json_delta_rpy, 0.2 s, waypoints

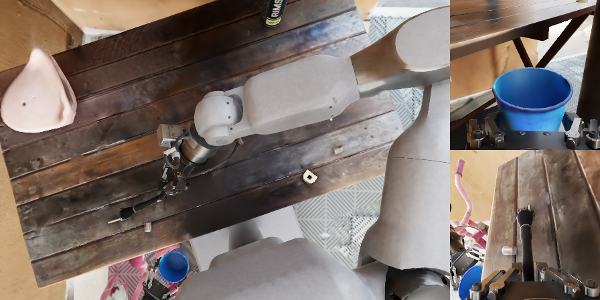R 250 162 62, -35 69 -63, 87 0 -49, 15. L 54 206 -93, 54 -74 -40, -81 -59 1, 74. Camera 239 -29 800, 9 -1 -100, -33 -94 -2

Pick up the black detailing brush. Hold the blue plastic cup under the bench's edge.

{"right": {"position": {"x": 0.0, "y": 0.3, "z": 0.1}, "rotation": {"roll": 0.7, "pitch": 0.0, "yaw": 0.0}, "grip": 0.00}, "left": {"position": {"x": 6.2, "y": -10.9, "z": -8.4}, "rotation": {"roll": -0.3, "pitch": -0.4, "yaw": -0.3}, "grip": 0.37}}
